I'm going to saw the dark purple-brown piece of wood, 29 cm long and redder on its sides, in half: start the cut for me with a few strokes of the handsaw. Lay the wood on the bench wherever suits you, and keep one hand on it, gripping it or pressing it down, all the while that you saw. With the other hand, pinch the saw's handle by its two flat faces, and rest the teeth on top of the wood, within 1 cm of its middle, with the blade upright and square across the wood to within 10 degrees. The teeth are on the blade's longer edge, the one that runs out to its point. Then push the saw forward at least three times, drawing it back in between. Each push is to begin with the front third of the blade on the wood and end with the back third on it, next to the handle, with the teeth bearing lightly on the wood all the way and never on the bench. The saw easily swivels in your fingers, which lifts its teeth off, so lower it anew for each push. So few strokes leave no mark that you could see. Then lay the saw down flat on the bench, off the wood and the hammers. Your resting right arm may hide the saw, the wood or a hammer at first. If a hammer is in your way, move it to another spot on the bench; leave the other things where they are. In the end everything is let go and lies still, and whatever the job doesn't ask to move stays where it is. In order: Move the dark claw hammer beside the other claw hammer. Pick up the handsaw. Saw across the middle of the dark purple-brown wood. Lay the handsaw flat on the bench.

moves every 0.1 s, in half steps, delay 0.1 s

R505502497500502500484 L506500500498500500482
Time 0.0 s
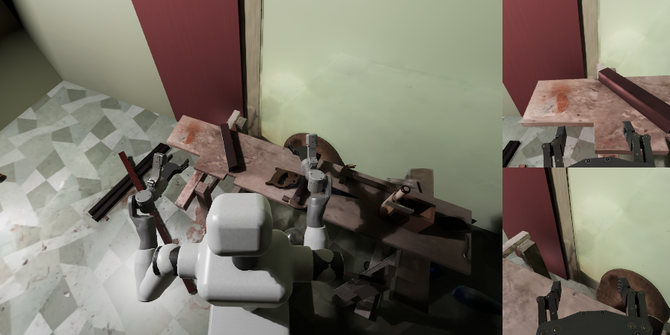C559 R548744433489527596599500512072e555770303 L413743411531523592595500468072e397765280

R509504496498502500484 L513502501498502500482
R529512484496510501490 L545504505495504503488
R547520474494516501500 L572508506491506506500
R555528463492520502500e497506466 L600508505489510507500
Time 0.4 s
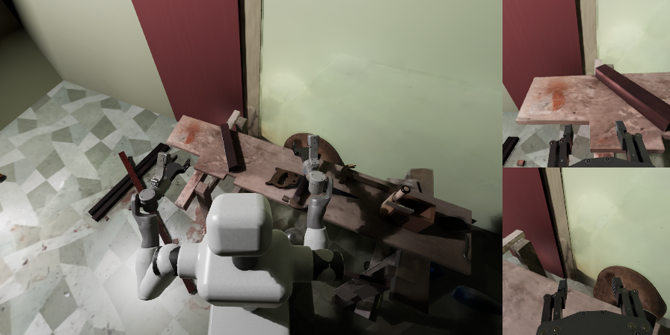C559 R551746431493529595600501507057e555770301 L418745411531527591595500468055e398766283

R555532457490522502500e494506462 L613512504485510508500
R546534453488522503500 L622514502485512508500
R537534451488522503500 L626514499487512507500e523508564
R526532450490522502500 L627520496487512507500e533508564
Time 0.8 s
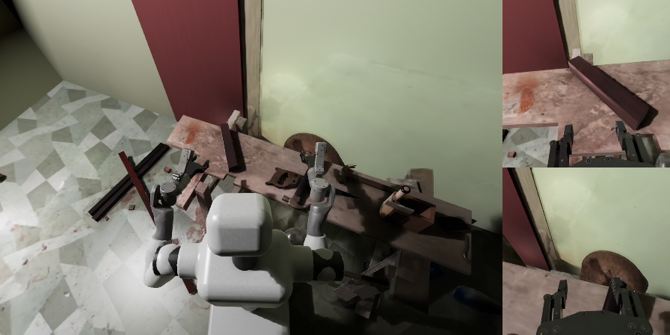C559 R562752423508536593600502491057e552771294 L439749412534539585593502462055e401768294

R520534448491522504500 L628522492485512508500
R505536447491522504500e466502457 L629524490485512506500
R498534445490522502500e470500456 L627536486485510512500
R484534444488520503500 L634540482485512512500
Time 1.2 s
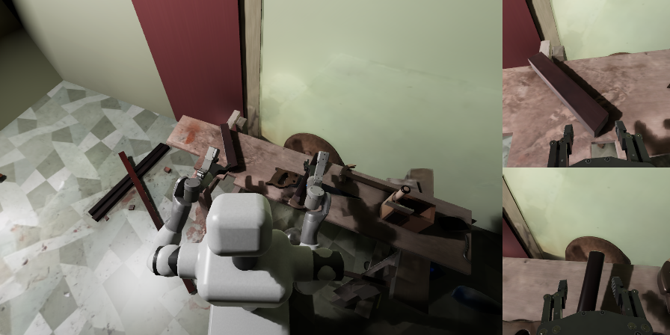C559 R566759412523542588596502474057e543772286 L464754410538549578590501456055e403766308

R473534443489522505500 L633538480484514510500e544486582
R462534441491522504500 L631538479486512510500e561492571
R454534442491520504500e471488450 L631538479488510509500
R454530448491516504500e495492458 L637542471485510508500
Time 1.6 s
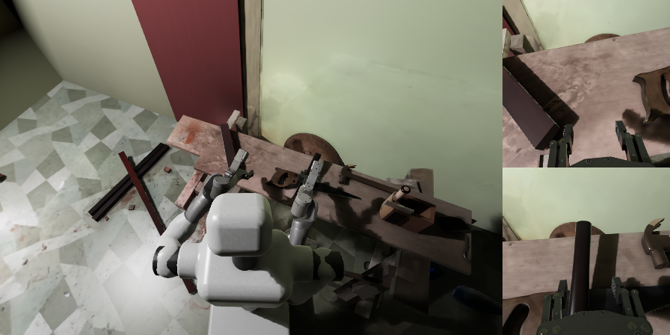C559 R562766400537549579590502457057e532771278 L490762407539561569586503450055e412764322

R456524458492512502500 L638546467483512506500e595494540
R471514474496506501500 L618542470485510506500e570486538
R481508488 L595534478489506507500
R495504495e530506503 L557520488495504505500
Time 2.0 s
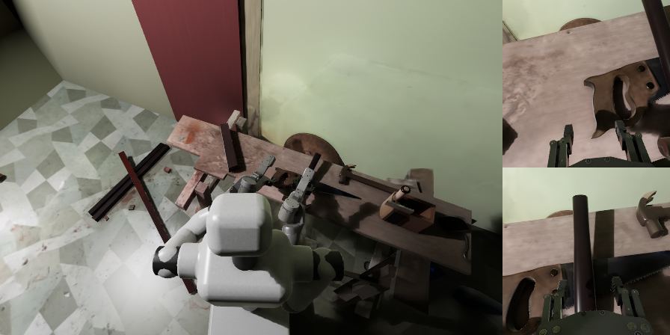C559 R555770393542552574587501451057e531769272 L515771401540569560583501444055e429763329

Re539508507 L527510493e498482525
R503494503 L506504500e483484523
R499496502 L497500505
hold
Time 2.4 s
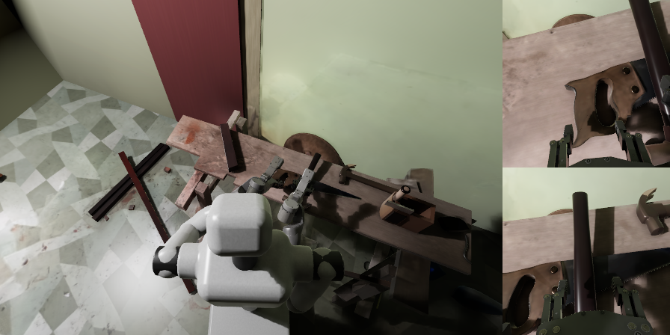C559 R555770393542553574587501450057e535770272 L521773399540571558582501443055e432761333

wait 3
R493504498494500501500
R485508498489500505500
R480526493491500504500 Le477480524
R484546486e539502482 Le471474532
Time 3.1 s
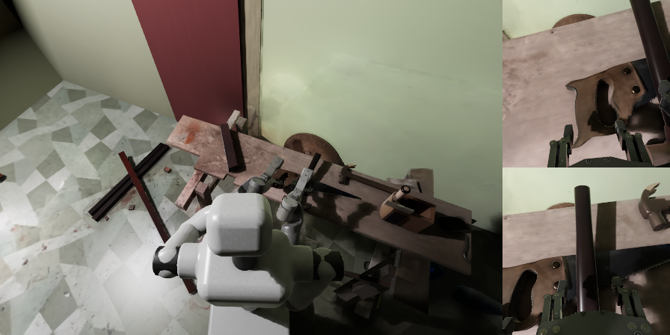C559 R553771392541556572587500450057e533770273 L521773399540571558582500443055e431761333

R486556479e560500470 L495498505
R491554480
R493536487 L503502495e474472529
R496520493 Le469462539
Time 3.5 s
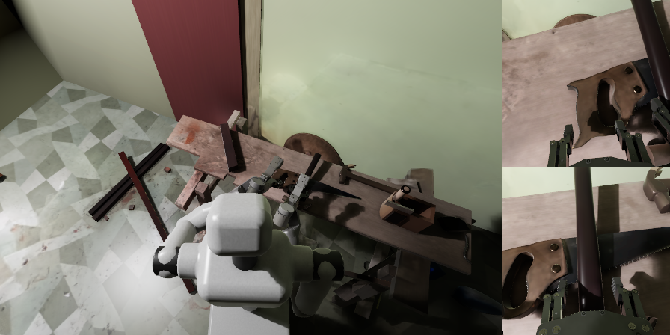C559 R550780389541557571587500450057e540770269 L521773399540571558582501443055e428758337

R500506498498498500460e519502501 L494498508
R498504499498498500460e522502505
R500498502500500500460 L496514509500500498500
R499498502500500500470 L493524520501502498500e462470522
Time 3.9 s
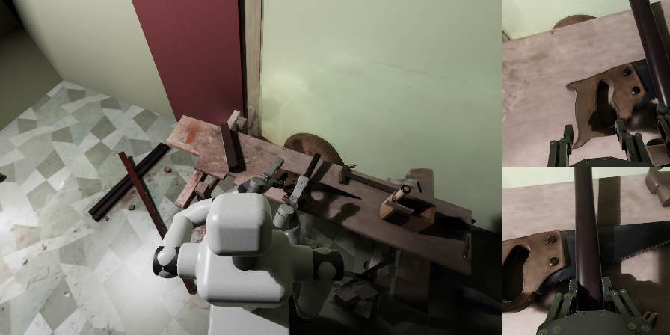C559 R550782388540558570587499451031e543770268 L521773400540570559582501443055e425755340

R499498502502500500470 L503538534e477470524
R500498500502500500470 L515544544
R502496500 L521540534
R504496501 L517530527
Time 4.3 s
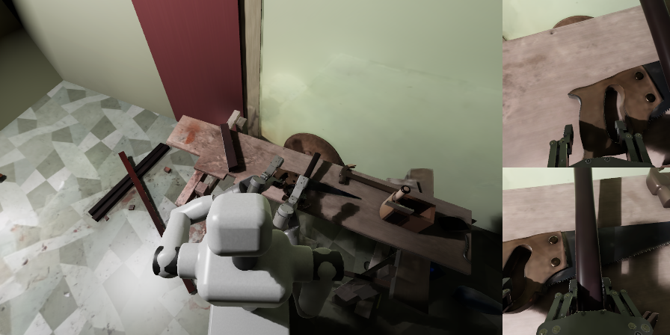C559 R550782389540558571587500451031e544770268 L523781406541570559581501442055e423752343

R515480511500492500490 L508514516
R525464518500486500490 L502504508
R542450526504482499490 L501498504500498498460
R545448532504478499490e574500533 L501498504500498498460
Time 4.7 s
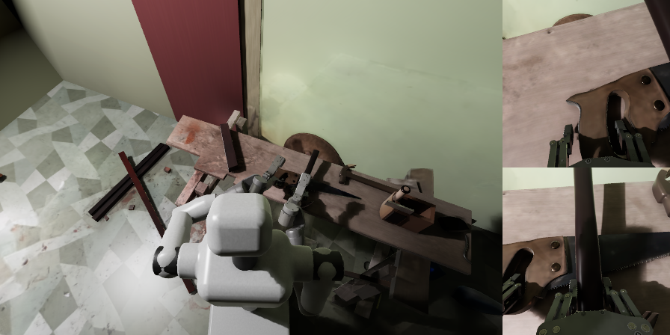C559 R552779391533560573591500459031e548770270 L524784408541570558581501442049e425751344

R554452532503480497490e591494534 L501498504501498498460
R555454536503478497490 L501498504501500498465
R550466533503480497490 L499498502500500498465
R549474529503484497490 L499498502500500500465
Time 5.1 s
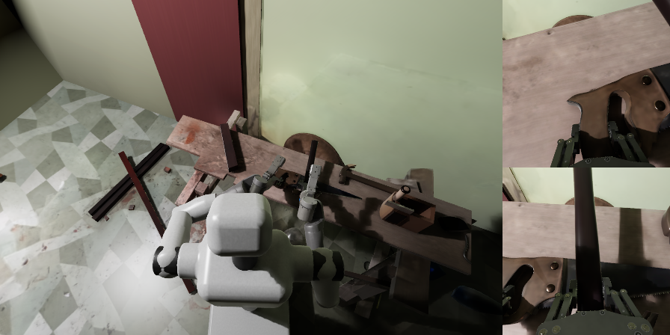C559 R560772397519559578597501476031e563768276 L525784408541570559581501442037e425751344

R534490518501488498490e586466507
R523492511e577466501
R516496504
R504500501 Le496492507
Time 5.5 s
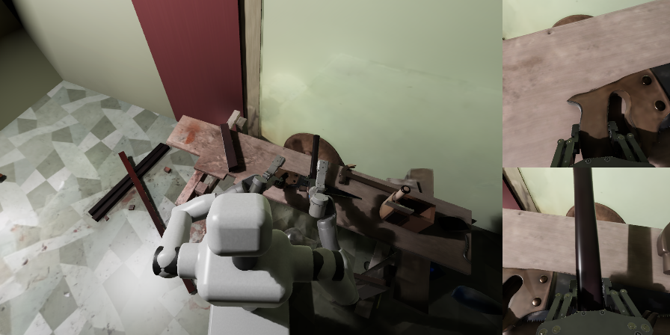C559 R565770400514558580598500483031e577764277 L524784408541570559581501442037e424750345

Le496492507
hold
hold
hold
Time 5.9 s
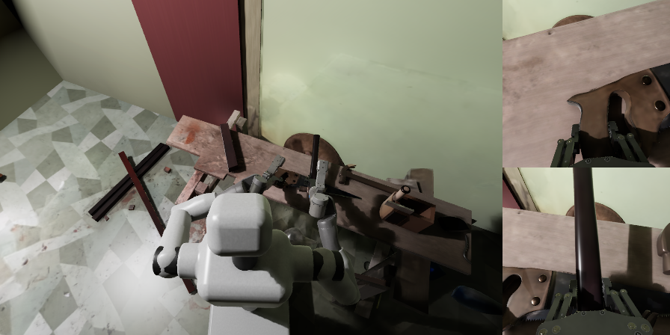C559 R565770400514559580598500483031e578763278 L524784409541570559581501442037e424749345

hold
hold
R506496500500498500490 L502492500
R511492501500496500490 L500484500
R533478500498490499490e562462501 L494464501
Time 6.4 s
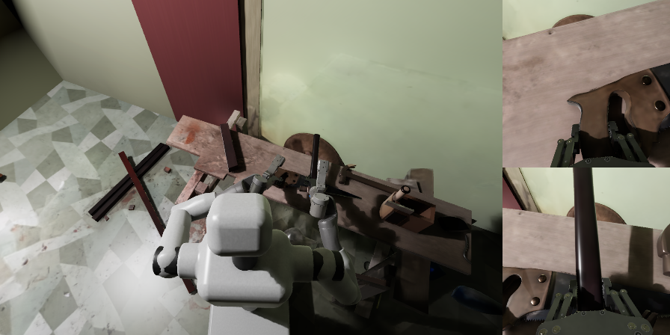C559 R566769401513558580599500484031e580762277 L524784409540570559582501442037e424749346

R551468497494484500490e588438498 L490448502500498498490
R577462493493482496490 L452444514501492498490
R579466486493478496490 L417448523502486500490
R577480472493478496490e584386450 L394458539502480500490
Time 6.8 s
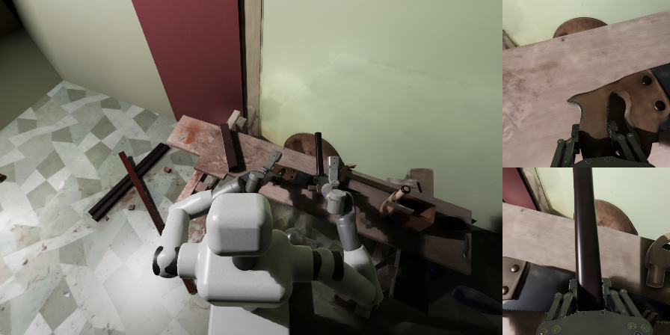C559 R574764399501562579600501498031e594750275 L518775410539570560584501445037e421748346

R577492462490478494490e570382441 L394464546502478500490
R569514447488476495490 L407480555500476500490
R566522442489478497490 L429492560500476500490
R558540427487478497490 L459512566500476500490
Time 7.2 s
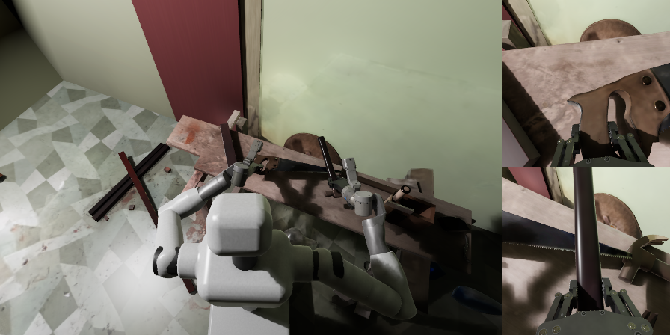C559 R587762391488566574598499517031e605731264 L498769420528570566591501459037e413746345

R552546421489478497490 L478524574502474500490e525490516
R546560412487480499490 L508538570500478498490
R541566409489482499490 L523546566500480500490
R530560430492488500490 L525544543498488500490
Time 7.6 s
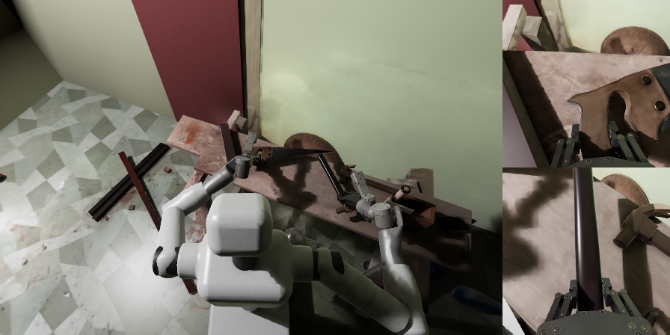C559 R595772376476571566594499535031e604721253 L494775435517569570597501476037e418745348

R521552451494494501490 L519536524498494500490
R509540477 L509526512
R503538489 L505522503
R501524498 L504512499500500500516
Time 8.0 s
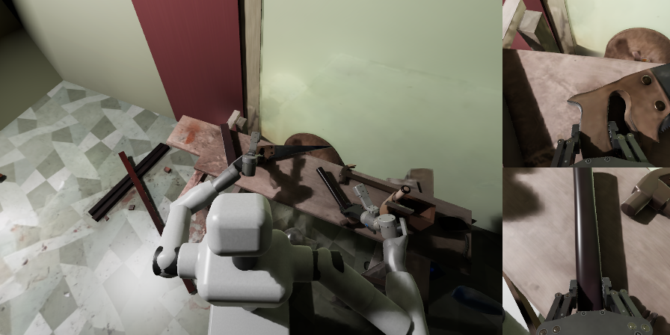C559 R598782367473573563592500540031e602719248 L497781440513570571598500481037e424745349

R504512499 L501506498500500500516
R502502501500500500524 L503502497500502500513
R502500501500500500524 L501504498
R502498501500500500520 L500504498
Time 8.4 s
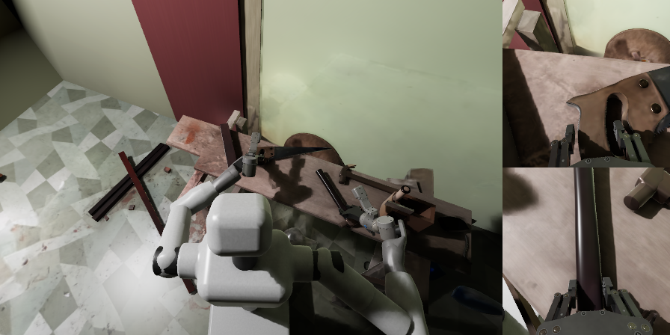C559 R598784367473573562592500540041e602719248 L498782440514569571598500481051e425745349

L499504496
L500504498
R504502499 L500504498
hold
hold
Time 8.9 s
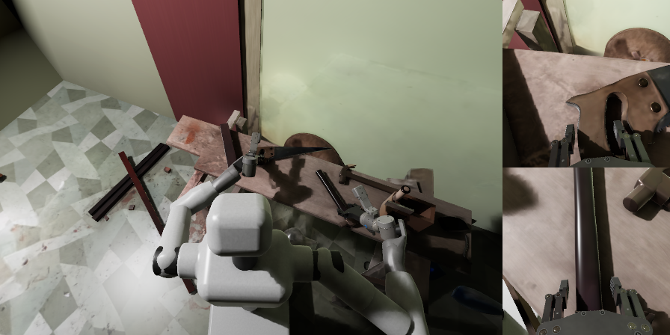C559 R598784367473573562592500540054e602719249 L498782440514569571598500480051e424745349

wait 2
R499490502 L498494492
R496480507 L496486484
R489450521 L493460465
R485426531 L491442447
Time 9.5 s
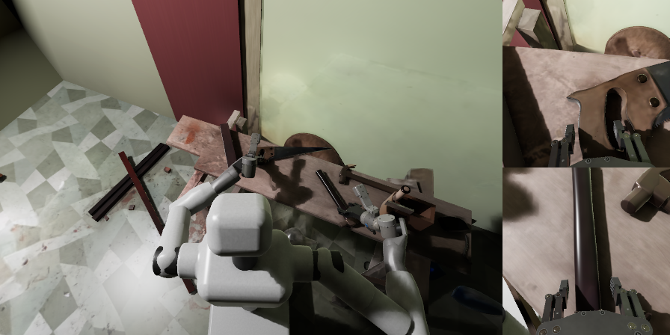C559 R598781368473574562592501539054e603719250 L497781437513570570598501481051e423745348

R474426552504502499500 L482436471500504492500
R463438567504506499500 L472440503497510486500
R442450589502510500500 L445438551494516477500
R428456605502514500500 L432430581492522467500
